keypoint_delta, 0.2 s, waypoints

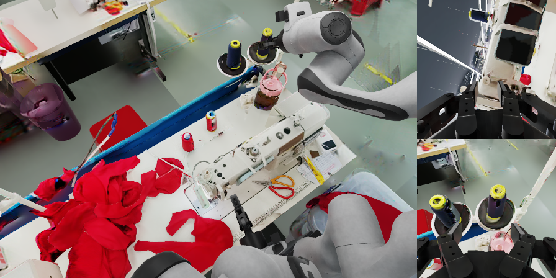R 220 627 709, -18 72 67, 97 0 25, 70. L 87 838 233, -36 -5 93, 20 97 13, 30. Camera 1037, 0 88 48, 100 0 0

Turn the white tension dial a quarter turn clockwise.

R500500500504500501495500498 L502498507504492501504501501
